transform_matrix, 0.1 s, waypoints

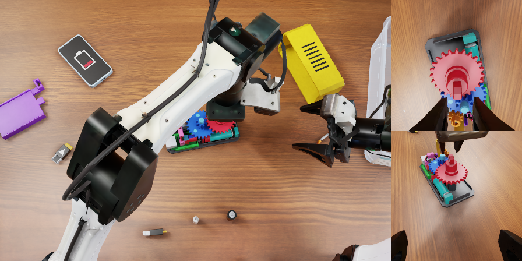R 284 -185 112, 26 87 -43, 96 -29 0, 74. L 324 -31 107, 1 1 -100, -100 3 -1, 19. Camera 19 35 906, 31 -2 -95, -1 -100 1
right matrix: 0.123 0.958 0.259 0.284 0.410 -0.286 0.866 -0.185 0.904 0.000 -0.428 0.112; gripper: 0.074
left matrix: -0.026 -1.000 0.006 0.324 -1.000 0.026 0.006 -0.031 -0.006 -0.006 -1.000 0.107; gripper: 0.019

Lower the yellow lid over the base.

right matrix: 0.271 0.940 0.207 0.309 0.492 -0.320 0.809 -0.190 0.827 -0.117 -0.550 0.127
left matrix: 0.131 -0.990 0.048 0.307 -0.987 -0.135 -0.091 0.015 0.097 -0.036 -0.995 0.114; gripper: 0.018
